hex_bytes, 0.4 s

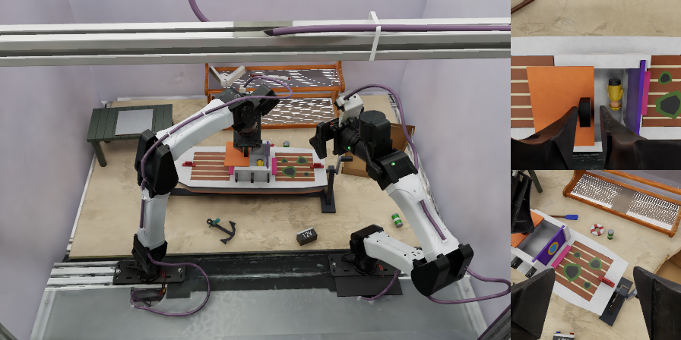R 189 845 866, -50 24 83, 86 1 51, 87. L -24 956 925, 0 84 54, 100 1 -1, 24. Camera 1172, 0 75 66, 100 0 0

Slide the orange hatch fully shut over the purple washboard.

8008008008008008000008059C17FC81080880AB9D
